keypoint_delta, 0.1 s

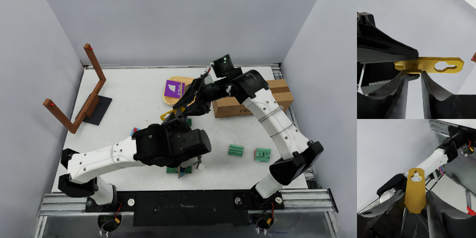R -7 595 390, -85 53 1, 49 79 -37, 26. L -16 587 361, 14 57 81, -87 47 -18, 19. Camera 959, -2 86 51, 100 2 0

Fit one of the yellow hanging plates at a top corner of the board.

R496511516521533509497491527 L490490491521493502488511495
